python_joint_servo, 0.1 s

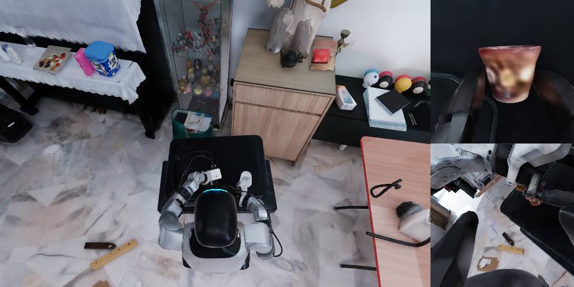R joints 2 -15 2 -8 30 32 54, 236 -33 821, 43 89 -15, 70 -44 -56, 69. L joints -44 18 -41 30 9 21 -38, 349 -4 747, 37 -51 -77, -93 -24 -29, 40. Camera -134 -16 1846, 53 1 -85, -1 -100 -2
right.servo_j([0.027, -0.256, 0.033, -0.138, 0.519, 0.564, 0.935])
right.gripper.move(0.069)
left.servo_j([-0.760, 0.317, -0.707, 0.519, 0.165, 0.373, -0.657])
left.gripper.move(0.040)

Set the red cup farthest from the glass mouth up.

right.servo_j([-0.006, -0.232, 0.045, -0.101, 0.498, 0.545, 0.912])
left.servo_j([-0.649, 0.406, -0.649, 0.377, 0.125, 0.284, -0.639])
left.gripper.move(0.027)
